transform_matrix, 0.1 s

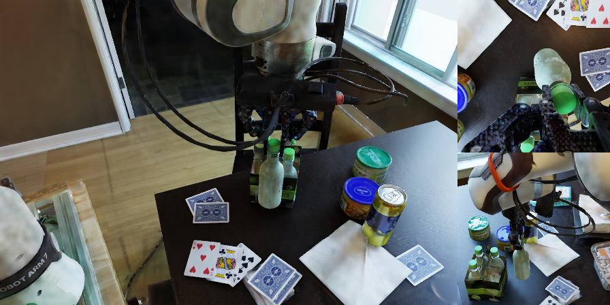R 460 -49 242, -3 0 -100, -76 65 2, 25. Camera 162 -404 625, 37 66 -65, 85 -52 -4
matrix: -0.646 -0.763 -0.031 0.460 -0.763 0.646 -0.001 -0.049 0.020 0.023 -1.000 0.242; gripper: 0.025

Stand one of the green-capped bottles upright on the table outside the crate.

matrix: -0.633 -0.774 -0.005 0.453 -0.774 0.633 0.002 -0.060 0.002 0.005 -1.000 0.180; gripper: 0.000
